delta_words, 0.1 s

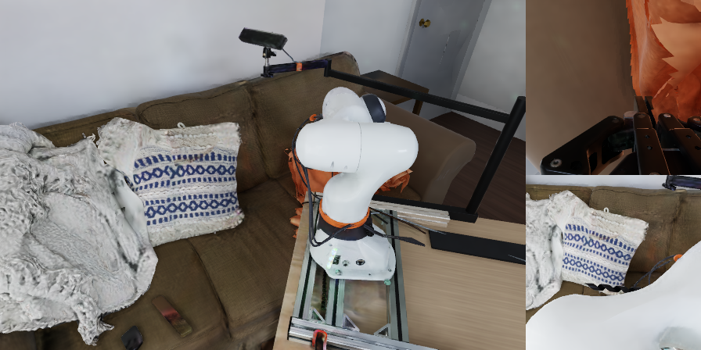R 588 886 1375, 52 67 53, -76 64 -7, 5. Camera 1041, 0 59 80, 100 0 0

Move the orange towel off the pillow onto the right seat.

R right 3 up 5 away 3 tipaway 0 close 5
